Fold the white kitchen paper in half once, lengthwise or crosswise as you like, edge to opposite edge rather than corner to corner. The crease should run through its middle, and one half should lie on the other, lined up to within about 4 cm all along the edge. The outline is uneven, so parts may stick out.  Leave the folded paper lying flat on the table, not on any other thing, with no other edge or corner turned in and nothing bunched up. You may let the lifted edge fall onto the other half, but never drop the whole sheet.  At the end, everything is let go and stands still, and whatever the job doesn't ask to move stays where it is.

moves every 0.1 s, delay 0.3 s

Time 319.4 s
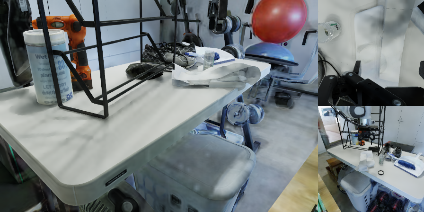C525 R555522465501600498506498400089e617425368

hold
R497513493500500500460
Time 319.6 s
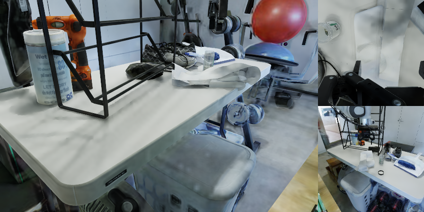C525 R555522465501600498506498400089e617425368

R494526486500500500460
R494531482500500500460
R492536478500501500460
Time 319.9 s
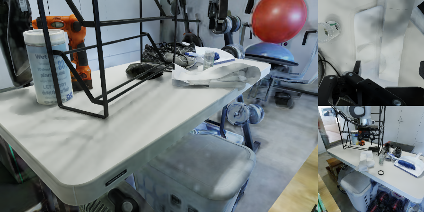C525 R555522465501600498507498400087e617425368

R492537476501502500460
R492533478501503500468
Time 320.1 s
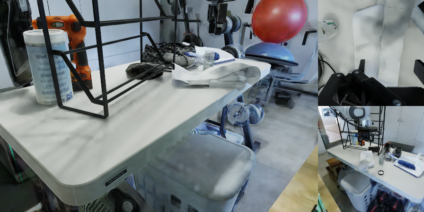C525 R555526463501600498507498400072e617425368

R492535476501503500477
R492533478501503500486
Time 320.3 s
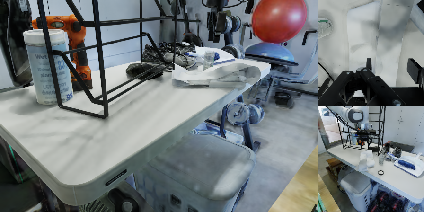C525 R553533459501600499509499400050e616425367

R493532479501503500495
R495522486
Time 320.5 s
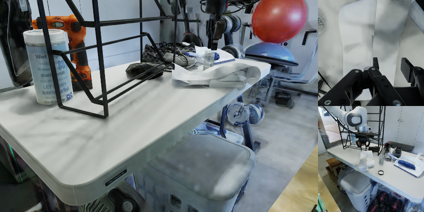C525 R552537457501600499509499400036e616425367

R496519489
R496517492
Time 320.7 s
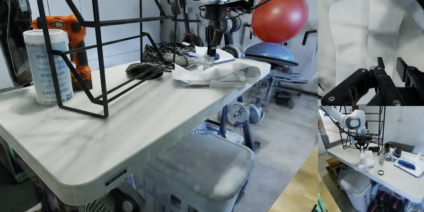C525 R551542453501600499509499400026e616425367

R495517493
R494516493
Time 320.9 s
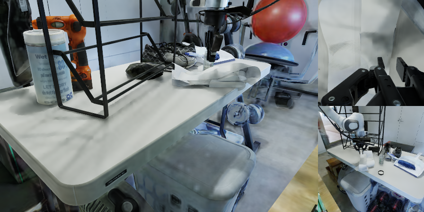C525 R551545450500600500509499400026e615425366

R494515494
R494513496
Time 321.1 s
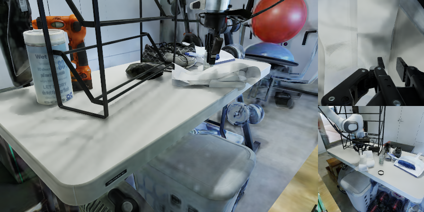C525 R551547449500600500509500400026e615425366

R495512497
R495512497
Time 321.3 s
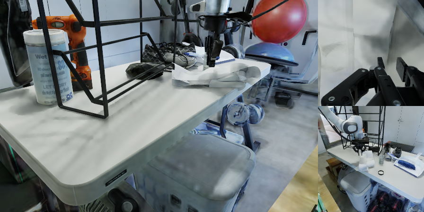C525 R550549448500600500509500400026e615425366

R495512497
R495510498
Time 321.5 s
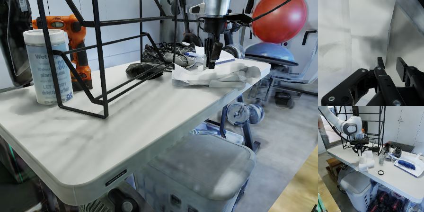C525 R550551447500600500509500400026e614425366

R495508499
R495506500
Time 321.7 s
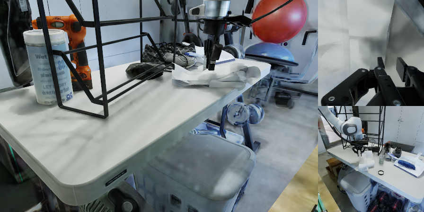C525 R550552446500600500509500400026e614425367

R495504501
R495504501
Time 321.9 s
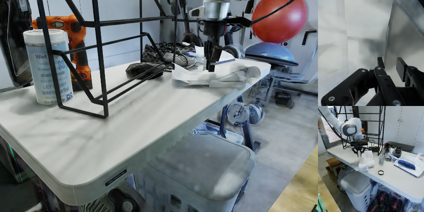C525 R550553446500600500509500400026e614426367

R495504501
R496504502
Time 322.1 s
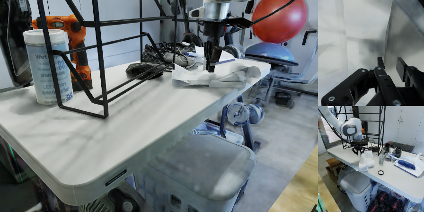C525 R550553445500600500509500400026e614426367

R497503503
R498501503
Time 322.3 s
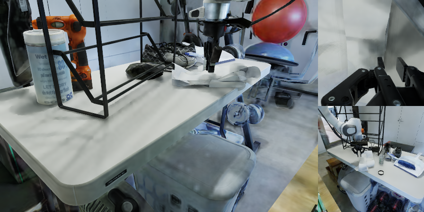C525 R550553445500600500508500400026e613426367

R498499504
R499498503
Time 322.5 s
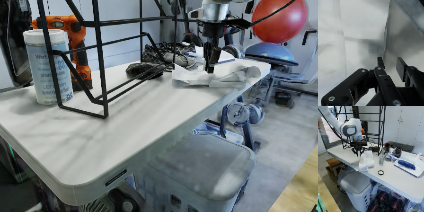C525 R549554445501600500507500400026e613426367

R500499502
hold
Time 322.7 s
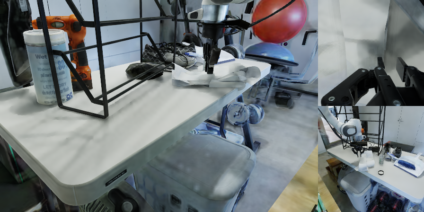C525 R549554445501600500506500400026e613426367

hold
R500500498
